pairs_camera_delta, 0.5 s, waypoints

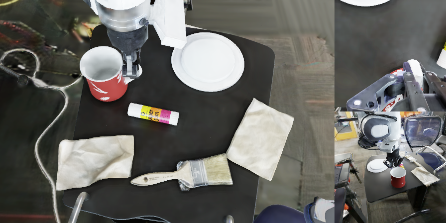R -76 -93 596, -2 43 90, 3 90 -43, 12. Camera 560, 1 -45 -90

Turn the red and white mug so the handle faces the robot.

position x=-9 y=-32 z=+4 rotation rx=-0.2 ry=-11.0 rz=-24.3 grip=-12
